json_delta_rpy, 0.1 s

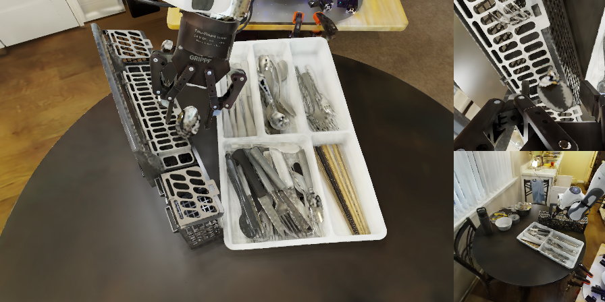R 564 -223 178, 44 -26 -86, 0 96 -30, 57. Camera 825 -152 569, -46 -2 -89, -2 100 -1

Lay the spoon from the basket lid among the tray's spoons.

{"arm": {"position": {"x": 0.2, "y": -0.1, "z": -0.5}, "grip": 0.67}}
